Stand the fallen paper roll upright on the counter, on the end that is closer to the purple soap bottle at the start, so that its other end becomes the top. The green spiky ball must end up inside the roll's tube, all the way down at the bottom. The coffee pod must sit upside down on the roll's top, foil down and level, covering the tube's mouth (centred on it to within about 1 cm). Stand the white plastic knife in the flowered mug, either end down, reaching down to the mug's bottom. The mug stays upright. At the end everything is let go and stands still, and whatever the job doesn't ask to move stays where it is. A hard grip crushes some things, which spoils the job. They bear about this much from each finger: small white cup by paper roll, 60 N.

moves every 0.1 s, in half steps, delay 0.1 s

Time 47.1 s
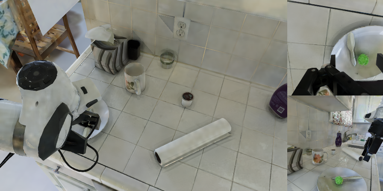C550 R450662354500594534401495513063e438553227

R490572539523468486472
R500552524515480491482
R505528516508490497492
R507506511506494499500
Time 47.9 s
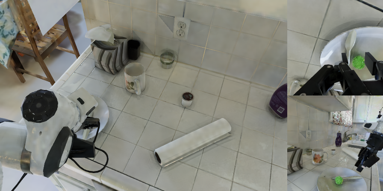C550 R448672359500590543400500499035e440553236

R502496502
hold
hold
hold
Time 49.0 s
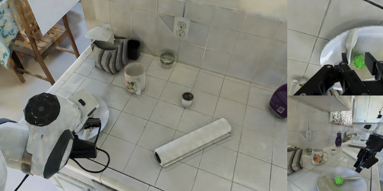C550 R449675360499589545400500499035e441553240

R501558516
R501546516
R501534516
R501522516
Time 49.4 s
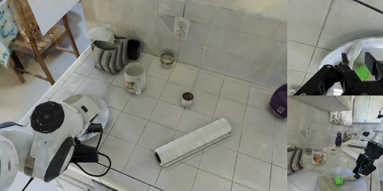C550 R449682360499590544400500499035e442554246

R501514516
R501508514
R501506512
R499506512498500500464
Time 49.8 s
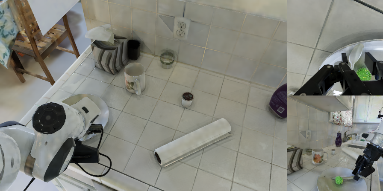C550 R449683361499590544400500499035e442555248

R499506512498500500464
R499506510498500500468
R499506506498502500477
R500506502498502500481
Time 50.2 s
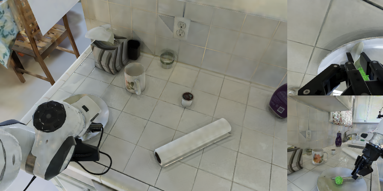C550 R449684362500590544400500498019e442555249

R502504498498502500481
R504502496498502500481
R504502496
R502502496
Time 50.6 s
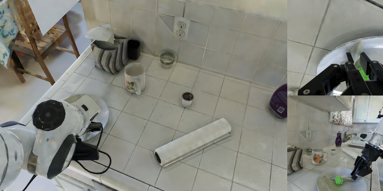C550 R449684363500590544400501499019e442555250

R500502496
R498502496
R500476496498498498490
R500450498496494496490
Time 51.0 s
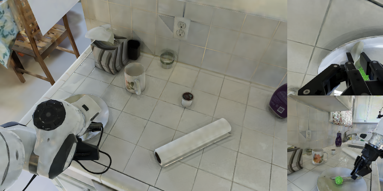C550 R449684363501590544400501499019e442555249

R505400507491484485490
R511352517486476475490
R521328532480462458490
R528326543475452445490
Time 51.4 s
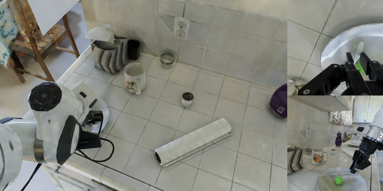C550 R452671366506593537402512487019e442554244

R532352551471446439490
R533382561468442437490
R534410569466438437490
R533428579464436436490
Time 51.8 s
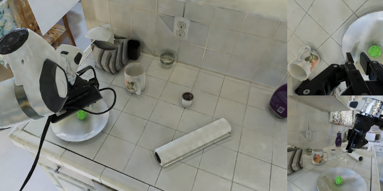C550 R458650372529592528418539458019e440554242

R532440585462436436490
R532446589461436438490
R530448591461436438490
R528450591461436438490
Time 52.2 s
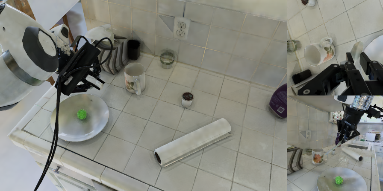C550 R467641382552582524452551429019e441556251

R524452589460436436490
R520456586460436436490
R516460586460436436490
R516464584460436436490
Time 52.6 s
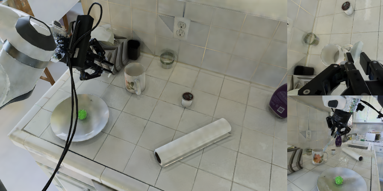C550 R475635394570565529495546411019e442559261

R516468584460438436490
R518470584460438436490
R518480586461440438490
R520490590463440440490
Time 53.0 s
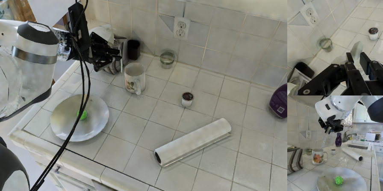C550 R481631405579546541534522409019e443561267

R515512582470450455490
R507530573477462470490
R493526552483474484490
R483514537491484493490
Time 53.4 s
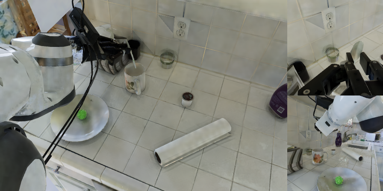C550 R487634413579535550553502415019e445564272

R476500526494488497490
R472492520496490500490
R472490518496490502490
R472492516496490502490
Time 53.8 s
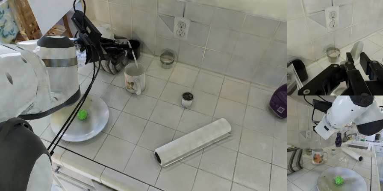C550 R487635415579534551555500416019e446565274

R477496512498494502490
R484498505
R492502499
R498504498
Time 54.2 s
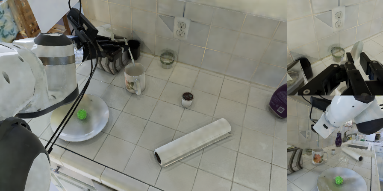C550 R484634417577534554557499418019e445565274

R502504496
R502502496
hold
hold
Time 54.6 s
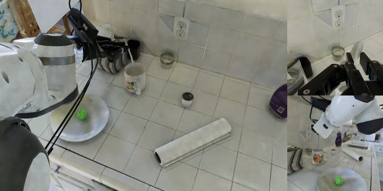C550 R484634417577535553557500418019e445565274

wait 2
R504520502
R506540503
R511578507
R515608511
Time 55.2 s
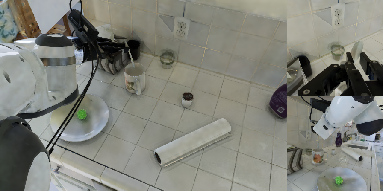C550 R485638417577536552557499418019e445567276

R517616514
R517614516
R513588515
R509566517506498499490
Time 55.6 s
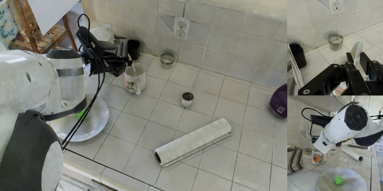C550 R487656417577537551556497417019e446571282

R504542518506498499490
R502528518508498499490
R501514516508498499490
R501508514508498501490
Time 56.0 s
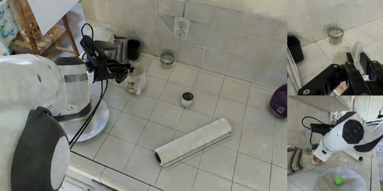C550 R488661418577536552556497418019e447574285

R501508510506498501531
R499508510506498501531
R499508508506498501530
R499506508506498501521
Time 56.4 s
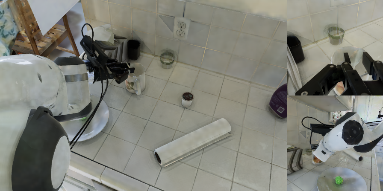C550 R488661418577536552557498418037e447574285

R482490494504500500512
R466472481
R432444454507510507500
R405418423513522513500
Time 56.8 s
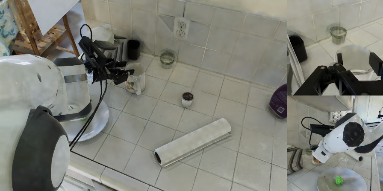C550 R484661419576536554557501418050e445573284

R395412398522542526500
R394414382527558537500
R416438386532568543506
R439460398534572547506
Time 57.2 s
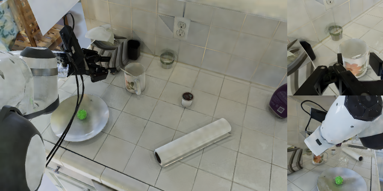C550 R467649409580544541534522409052e440568279

R461480416534574549506
R472492431534574549500
R475500442534576549500
R471504443534576549500
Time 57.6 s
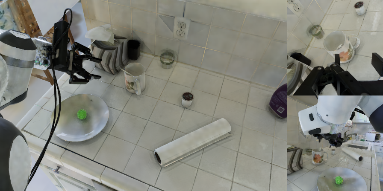C550 R462647400577559522492544411057e438566276

R467508447532576551500
R465514449532576551500
R468518449531574553500
R469522447531574553500
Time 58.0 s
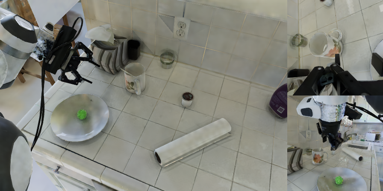C550 R457649395564576509448552432057e439566275

R469524447531574553500
R466526451533572553500
R466530449533572553500
R469536445533570553500
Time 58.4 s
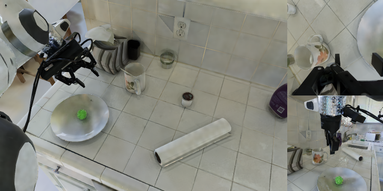C550 R453654392543590505415542468057e441565273

R468542437534570551500
R466548431534572551500
R457560420532568549500
R450572411532566547500
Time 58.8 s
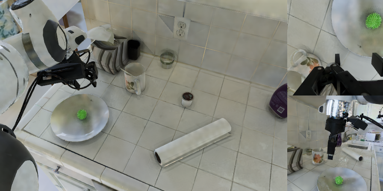C550 R448661390519597513402518508057e444562268

R450572407521548534500
R454566407512532523500
R467542423503518512500
R477518442499510506500
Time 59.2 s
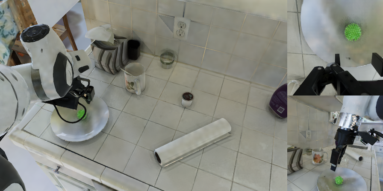C550 R443672383508598520404501529057e443559262

R484502454
R485496463
R487498465
R487500465
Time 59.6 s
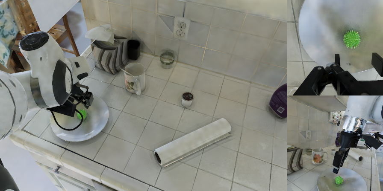C550 R442672381507598521405500532057e443558260

R489500469
R492500477
R497498486
R503500494
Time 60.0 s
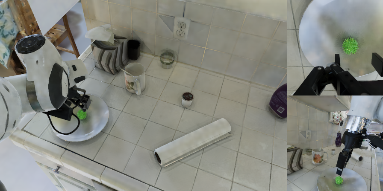C550 R440672378507598520405500532057e442558258

R504500498
R504502500
R504502502
hold
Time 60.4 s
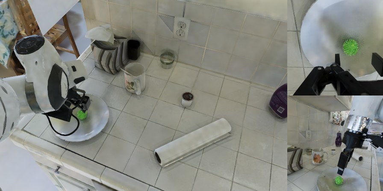C550 R441672377507598520405500532057e442557257

hold
hold
hold
R500500504
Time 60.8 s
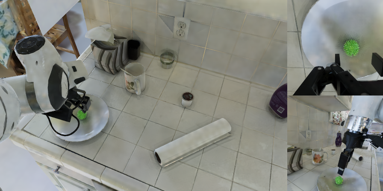C550 R441672377507598519405500532057e442558258

R499500506
R499500506
R501522510
R501546512
R503566516
R504576522
R506570527
R506558527
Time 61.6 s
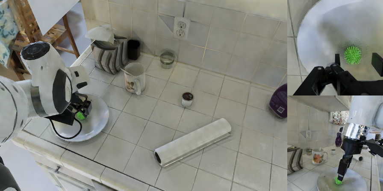C550 R441681377506598517405500531057e443559263

R506544525506502499500
R506532525506502499500
R506520521506502497500
R506512519506502497500
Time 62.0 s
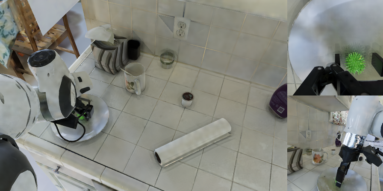C550 R441687378505599516405500530057e444561267

R507506517508502497500
R505504514508504499500
R505504512506504499460
R505504511506504499460
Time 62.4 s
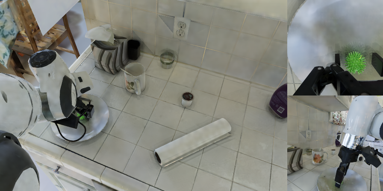C550 R441687379505598517405500530054e445562268

R505506509504502498460
R501506506504502498460
R498504502502500498465
R498504500500500500466
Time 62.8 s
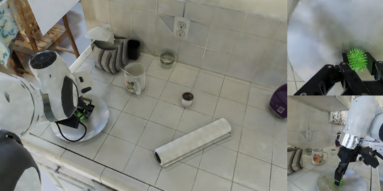C550 R442687380507598519405500531033e445562268

R496504498500500500467
R496504498500500500467
R496504498
R496504498
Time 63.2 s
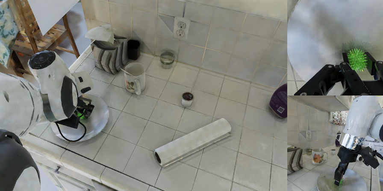C550 R442687380507598519405501531033e445562268

R496504498
R496504498
R502476496500502500490
R509448493
R546414478502510500490
R582384459502518498490
R623382433500524498490
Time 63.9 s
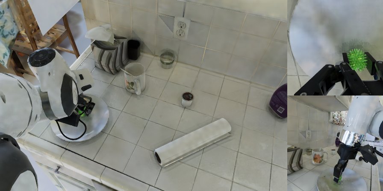C550 R446681382508597522407500536033e445560264

R647394411500526498490
R656422396500526498490
R659444390498526498490
R655464390498524500490
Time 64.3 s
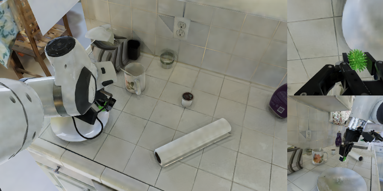C550 R471667373515596523413501550033e446556253

R652472393498524500490
R650480397500524500490
R650484401502524500490
R649490407502524500490
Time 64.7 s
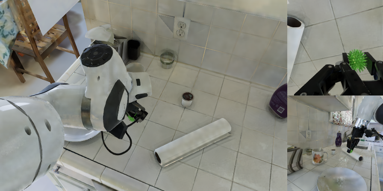C550 R497665360519596520422502563033e448555246

R651494411504524498490
R652500415504522498490
R652506417504522498490
R654522422504522498490
